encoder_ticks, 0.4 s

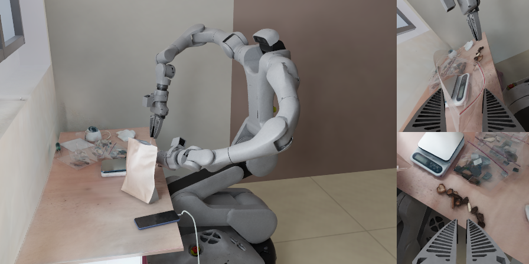R joints 62 -79 -164 -121 114 -53 -24, 161 -326 87, 23 8 -97, 35 -94 0, 19. L joints 49 56 67 -93 -11 -24 -23, 250 -41 80, 29 -89 -35, -80 -2 -61, 86. Base. Camera 665 1618 834, -34 -88 -34, -93 36 0
2753,1144,187,676,3340,1446,1773,19,2605,2690,2810,985,1923,1773,1788,86,0,0,2048

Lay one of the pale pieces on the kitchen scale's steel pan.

2753,1144,187,676,3340,1446,1773,20,2597,2654,2819,1100,1808,1711,1687,83,0,0,2048
